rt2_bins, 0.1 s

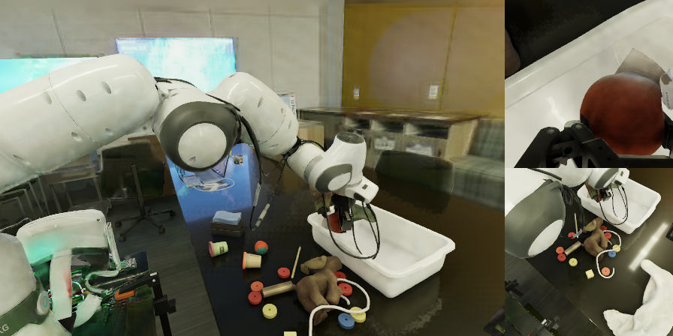R 809 153 98, 20 29 -94, 39 85 35, 62. Camera 261 -432 555, 36 88 -30, 92 -40 -7

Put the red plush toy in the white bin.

0 128 128 125 128 128 128 190
